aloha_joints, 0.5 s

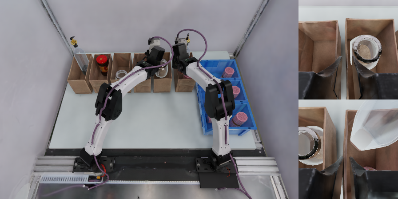R joints 20 123 103 -19 17 13, 556 -137 141, 80 -1 -60, -1 -100 1, 12. L joints -36 135 121 -19 -30 -19, 559 3 159, 88 -1 -47, 0 -100 2, 19. Camera -170 7 951, 51 2 -86, 1 -100 -2
[-0.627, 2.363, 2.106, -0.325, -0.531, -0.336, 0.22, 0.358, 2.152, 1.806, -0.339, 0.300, 0.227, 0.14]

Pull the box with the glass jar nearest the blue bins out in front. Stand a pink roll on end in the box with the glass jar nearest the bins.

[-0.633, 2.361, 2.111, -0.312, -0.548, -0.341, 0.21, 0.364, 2.022, 1.713, -0.333, 0.276, 0.251, 0.17]
